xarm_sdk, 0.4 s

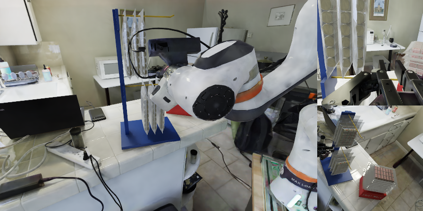R 539 162 354, 70 -72 -2, -72 -70 2, 21. Camera 264 652 466, 46 -78 -42, -86 -51 0
arm.set_servo_cartesian([539.2, 161.6, 353.8, 138.6, -88.3, -4.2])
arm.set_gripper_position(202)

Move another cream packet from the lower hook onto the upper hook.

arm.set_servo_cartesian([519.0, 156.8, 297.4, -71.8, -89.9, -153.4])
arm.set_gripper_position(206)
